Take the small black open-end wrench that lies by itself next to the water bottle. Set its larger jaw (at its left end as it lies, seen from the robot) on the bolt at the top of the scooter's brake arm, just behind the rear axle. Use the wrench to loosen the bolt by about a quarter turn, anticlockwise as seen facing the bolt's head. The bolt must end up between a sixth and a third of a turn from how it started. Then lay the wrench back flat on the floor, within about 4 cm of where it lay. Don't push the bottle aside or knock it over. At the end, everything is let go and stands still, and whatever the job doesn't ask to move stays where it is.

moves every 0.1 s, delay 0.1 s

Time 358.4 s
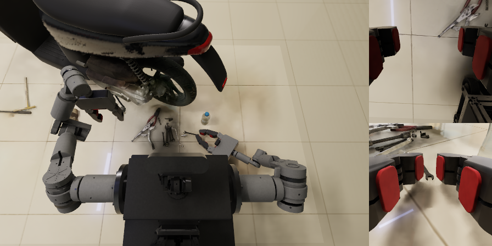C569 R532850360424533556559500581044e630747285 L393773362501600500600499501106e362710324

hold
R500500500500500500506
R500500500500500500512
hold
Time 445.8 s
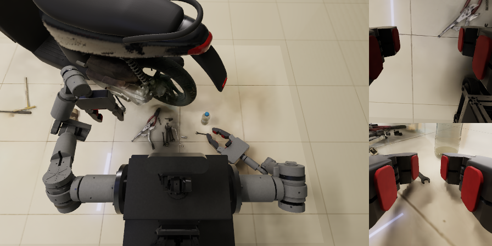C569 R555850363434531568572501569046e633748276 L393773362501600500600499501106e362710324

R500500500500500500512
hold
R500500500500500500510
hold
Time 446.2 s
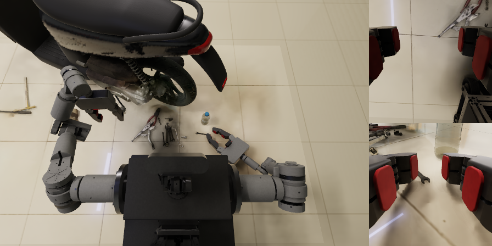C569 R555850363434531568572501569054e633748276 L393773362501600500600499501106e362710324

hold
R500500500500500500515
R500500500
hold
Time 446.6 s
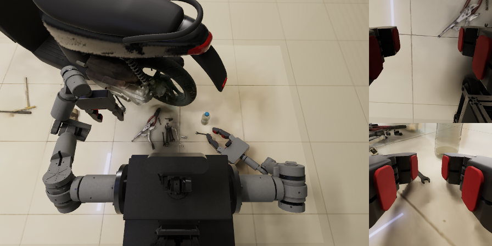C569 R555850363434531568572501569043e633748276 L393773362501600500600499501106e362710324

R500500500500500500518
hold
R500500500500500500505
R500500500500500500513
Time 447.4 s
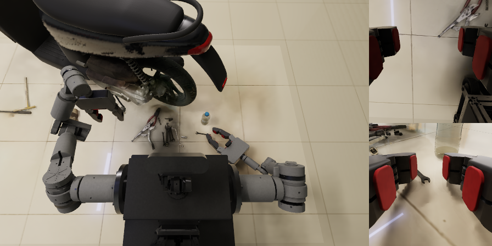C569 R555850363434531568572501569045e633748276 L393773362501600500600499501106e362710324

R500500500500500500514
hold
hold
R500500500500500500514
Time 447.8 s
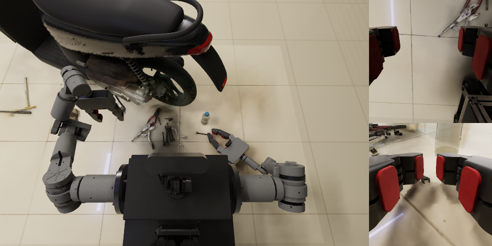C569 R555850363434531568572501569045e633748276 L393773362501600500600499501106e362710324

hold
hold
R500500500500500500513
hold
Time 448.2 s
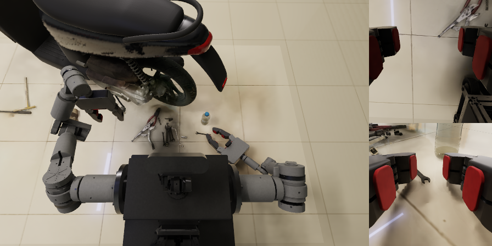C569 R555850363434531568572501569050e633748276 L393773362501600500600499501106e362710324

R500500500500500500508
R500500500500500500506
hold
R500500500500500500515
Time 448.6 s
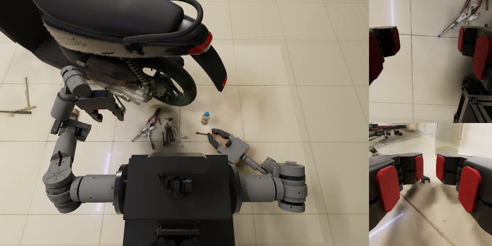C569 R555850363434531568572501569044e633748276 L393773362501600500600499501106e362710324

hold
hold
R500500500500500500516
hold
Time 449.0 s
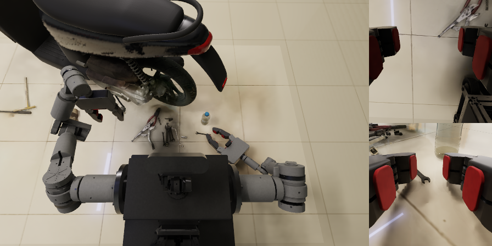C569 R555850363434531568572501569052e633748276 L393773362501600500600499501106e362710324

R500500500500500500506
R500500500500500500512
hold
R500500500500500500512
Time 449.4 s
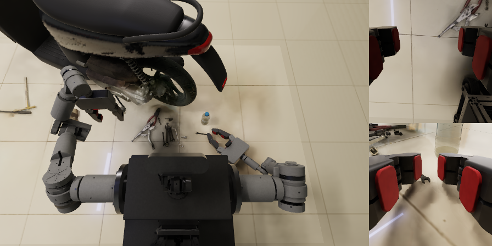C569 R555850363434531568572501569047e633748276 L393773362501600500600499501106e362710324

hold
hold
R500500500500500500513
hold
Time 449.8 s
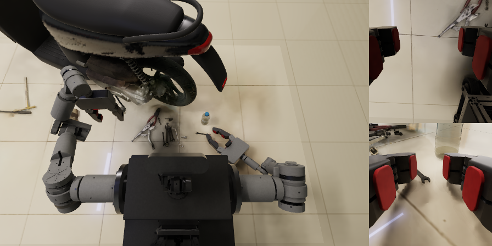C569 R555850363434531568572501569053e633748276 L393773362501600500600499501106e362710324

hold
R500500500500500500515
hold
R500500500500500500508
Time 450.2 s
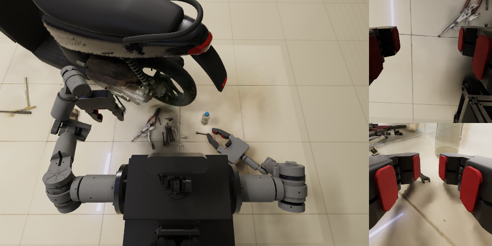C569 R555850363434531568572501569046e633748276 L393773362501600500600499501106e362710324

R500500500500500500507
hold
R500500500500500500514
hold
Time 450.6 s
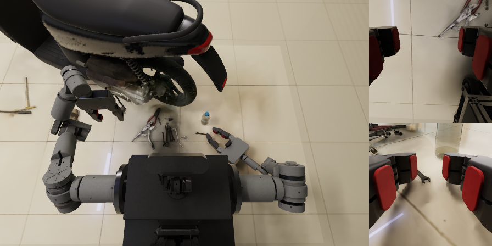C569 R555850363434531568572501569055e633748276 L393773362501600500600499501106e362710324

hold
R500500500500500500514
hold
R500500500500500500505
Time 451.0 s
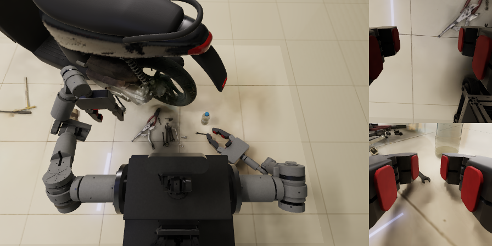C569 R555850363434531568572501569046e633748276 L393773362501600500600499501106e362710324

R500500500500500500512
hold
R500500500500500500510
R500500500500500500505
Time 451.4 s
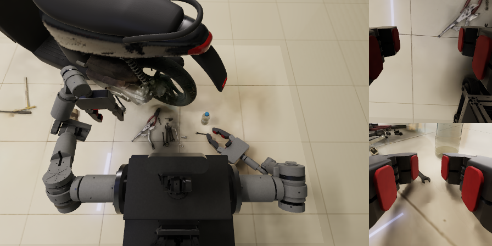C569 R555850363434531568572501569053e633749276 L393773362501600500600499501106e362710324

hold
R495503499500500500515
R489505498
R490504498
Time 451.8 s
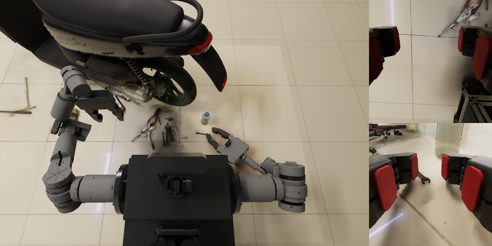C569 R554850363434531569572500569044e632749276 L393773362501600500600499501106e362710324

R496504498500501500517
R498505499
R499505499500500500508
R499503500500499500506
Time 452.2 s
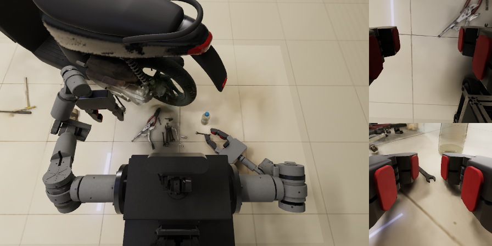C569 R552852363435531569573500569053e629751275 L393773362501600500600499501106e362710324

R499501498
R499500495500500500514
R499500494
R499501494
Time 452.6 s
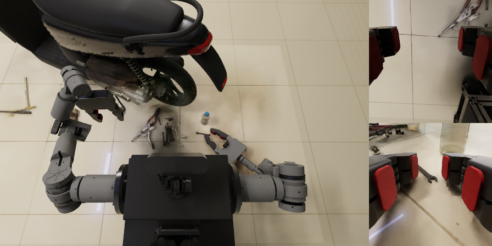C569 R551852362434530569572501569043e628751275 L393773362501600500600499501106e362710324

R499500495501499500517
R499500495
R498500494500499501508
R497500494500499501509
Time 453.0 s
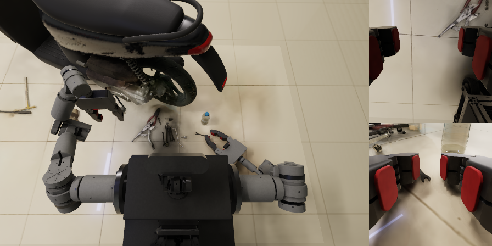C569 R551852360434530569572500569051e627752273 L393773362501600500600499501106e362710324

R498500494
R498500495500500500515
R499500497
R500500497
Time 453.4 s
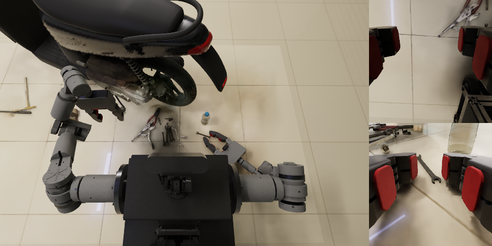C569 R549853357433529568571501570044e626752273 L393773362501600500600499501106e362710324

R499501497500499500517
R499501497
R498500497500500500505
R498500496500500500508
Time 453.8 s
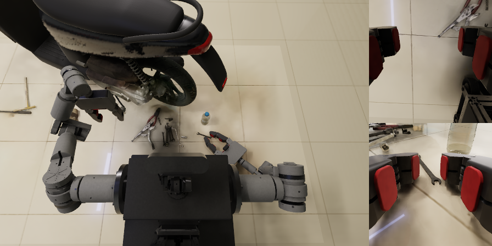C569 R550853357433530568571501570052e627752272 L393773362501600500600499501106e362710324

R499500497
R499500498500500500512
R499500498
R499500497
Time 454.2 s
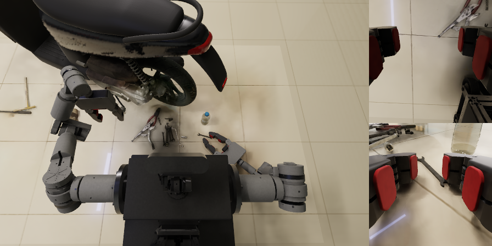C569 R548853355432529567571501571043e627752272 L393773362501600500600499501106e362710324

R499501497500499500514
R499501498
R499500498
R499500498500500500513
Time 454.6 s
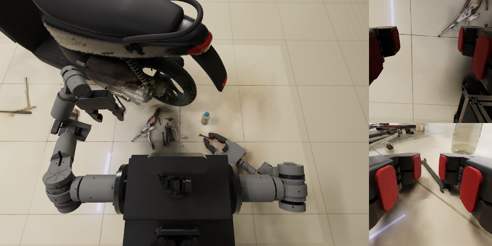C569 R548853354432529567571501571048e627753272 L393773362501600500600499501106e362710324

R498500497
R499500497501500500509
R500500499501500500506e496502498
hold
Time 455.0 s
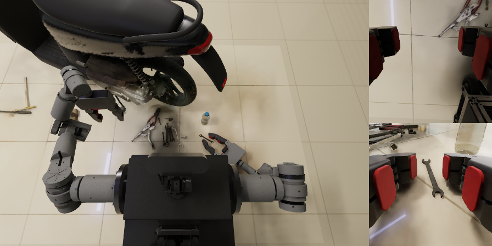C569 R548853353432529567570500571044e626753271 L393773362501600500600499501106e362710324

R500500500500500500515
hold
hold
R500500500500500500515
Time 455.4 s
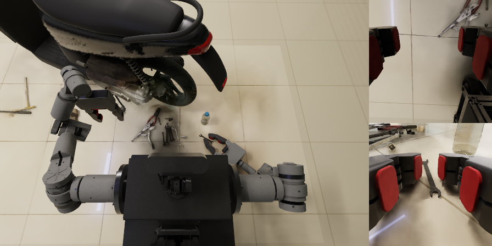C569 R548853353432529568571500571047e626753271 L393773362501600500600499501106e362710324

hold
R500500500500500500509
R500500500500500500506
hold
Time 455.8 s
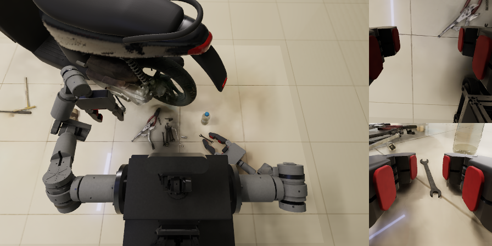C569 R548853353432529568571500571044e626753271 L393773362501600500600499501106e362710324

R500500500500500500515
hold
hold
R500500500500500500517
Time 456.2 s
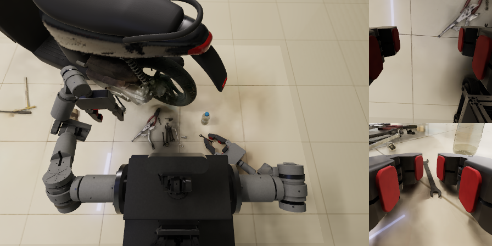C569 R548853353432529568571500571045e626753271 L393773362501600500600499501106e362710324

hold
R500500500500500500506
R500500500500500500511
hold
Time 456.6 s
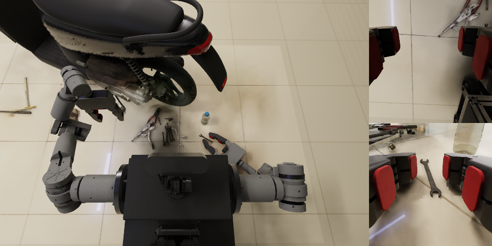C569 R548853353432529568571500571048e626753271 L393773362501600500600499501106e362710324

R500500500499500500510
R500500500500500500505
Re498501499
R500500501500500500513
